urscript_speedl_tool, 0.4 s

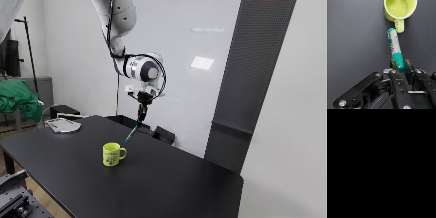R -85 324 762, -14 99 -3, -21 0 98, 17. Camera 573, 4 29 96, 99 -13 0

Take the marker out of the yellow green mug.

speedl(in_tool([-0.110, -0.030, 0.030, 0.00, -0.34, -0.13]), a=5)
rq_move(255)
